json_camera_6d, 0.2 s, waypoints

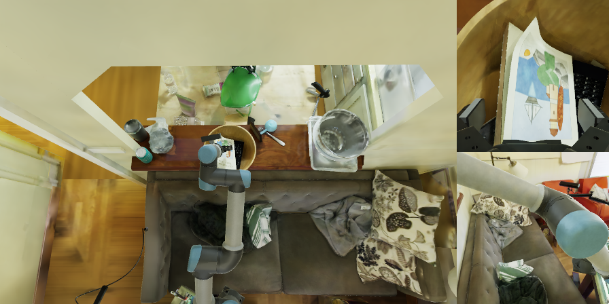R -45 -14 1425, 15 -8 99, 97 -18 -16, 85. Camera 2268, 0 -27 -96
{"arm": {"position": [-0.045, -0.014, 1.425], "rotation": [-0.187, -0.981, -0.048, 0.971, -0.177, -0.163], "gripper": 0.085}}

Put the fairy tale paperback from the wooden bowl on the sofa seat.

{"arm": {"position": [-0.039, -0.016, 1.455], "rotation": [-0.181, -0.983, -0.011, 0.970, -0.177, -0.168], "gripper": 0.085}}
